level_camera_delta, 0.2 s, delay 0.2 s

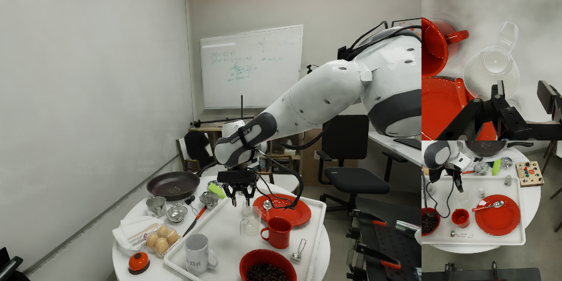R 103 468 733, 9 100 -2, -96 9 28, 46. Camera 595, -1 26 97, 100 5 0

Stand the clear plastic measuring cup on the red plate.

R500543500499500500500
